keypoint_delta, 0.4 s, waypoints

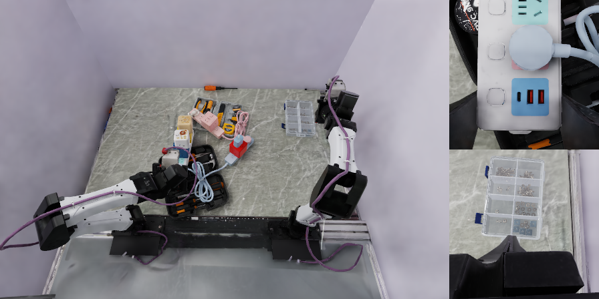R 375 763 609, -2 52 86, 100 1 2, 0. L -206 896 371, 5 72 69, 100 1 -8, 79. Camera 976, 0 87 50, 100 0 0

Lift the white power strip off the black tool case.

L664504457450498508530497496
